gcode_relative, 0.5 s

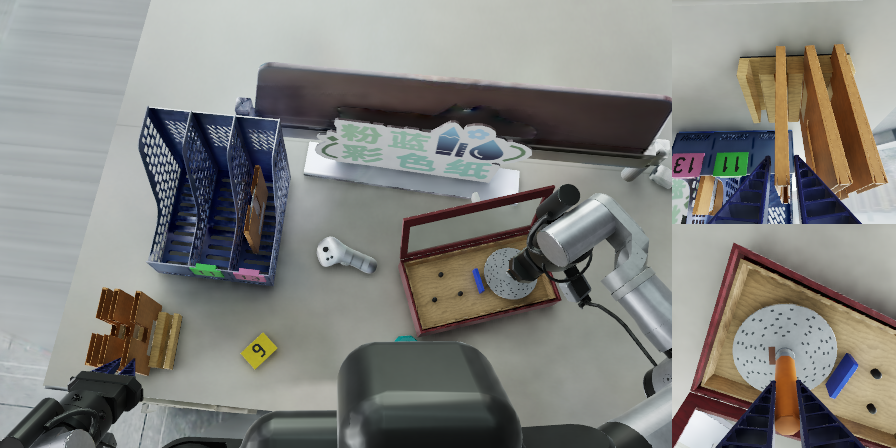R 372 -319 102, 0 0 -100, -61 79 0, 18. L 196 438 135, 54 -8 -84, 12 99 -1, 21. Camera 71 49 1255, 33 0 -94, -2 -100 0

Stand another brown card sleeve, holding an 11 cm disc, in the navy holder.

T1 G91 G1 X-0.3 Y0.1 Z0.3 A0.0 B0.0 C0.0 S0.0
T2 G91 G1 X-0.7 Y-0.6 Z-0.3 A-0.1 B0.0 C0.0 S22.1
